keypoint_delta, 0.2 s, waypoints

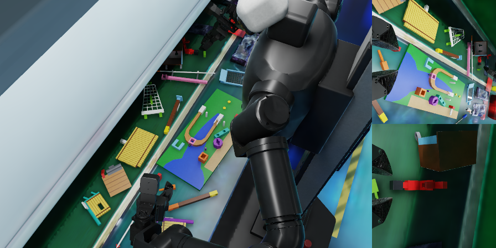R 74 1207 1261, -55 82 15, 25 0 97, 34. L -80 1075 501, 14 57 81, 99 0 -17, 30. Camera 1265, 0 83 56, 100 0 0

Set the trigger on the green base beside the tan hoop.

R490515500501500504500501496 L500500500496500500504500499
